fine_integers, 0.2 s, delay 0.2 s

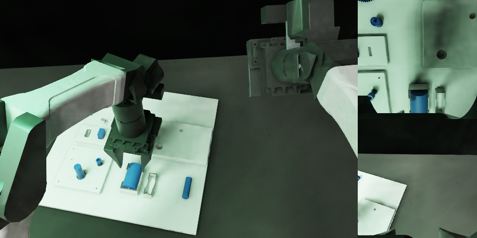R 330 -248 215, 72 1 -69, 0 -100 -2, 70. L 282 43 64, 6 -3 -100, -33 -94 1, 49. Camera -121 -8 717, 62 -8 -78, -13 -99 0
33018,-24849,21492,-28748,136,-12246,6975,28213,4263,6367,30774,-5225,1063,4941

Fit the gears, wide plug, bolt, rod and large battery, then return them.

33004,-24836,21490,-28737,142,-12266,6938,32344,7480,10249,29936,-4772,5461,4185
